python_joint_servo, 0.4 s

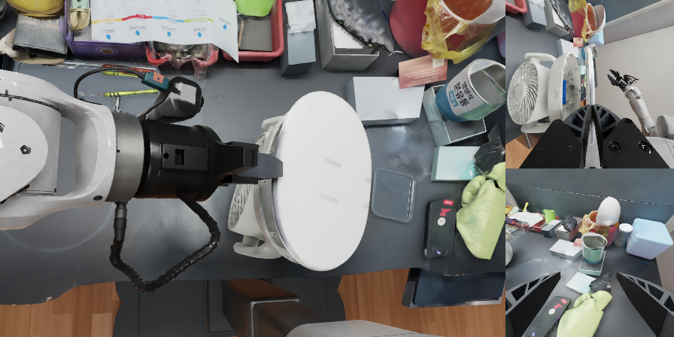R joints 4 51 -31 -121 49 8 34, 249 -414 217, 74 30 -60, 38 -93 0, 89. L joints 151 -10 -128 -132 -133 50 -3, 230 92 301, 3 -90 -44, -9 -44 89, 8. Camera 152 196 712, 19 -18 -97, -3 -98 18
right.servo_j([0.068, 0.891, -0.541, -2.110, 0.853, 0.148, 0.594])
right.gripper.move(0.089)
left.servo_j([2.635, -0.183, -2.237, -2.309, -2.320, 0.868, -0.057])
left.gripper.move(0.008)

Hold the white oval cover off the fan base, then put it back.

left.servo_j([2.815, -0.817, -2.709, -2.485, -2.531, 1.034, 0.156])
left.gripper.move(0.000)
